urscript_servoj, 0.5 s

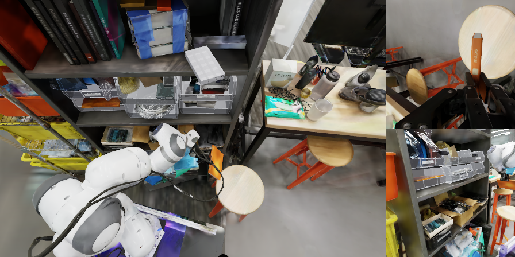R joints -33 -17 16 -156 -62 136 27, 361 -246 101, -2 -72 -70, -6 70 -72, 13. Camera 13 -248 1055, 48 12 -87, 25 -97 0
servoj([-0.5828, -0.2979, 0.2749, -2.7252, -1.0839, 2.3715, 0.4710])
rq_move(217)

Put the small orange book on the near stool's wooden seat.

servoj([-0.6156, 0.3834, 0.2808, -2.5532, -1.8139, 2.1173, 1.2484])
rq_move(255)
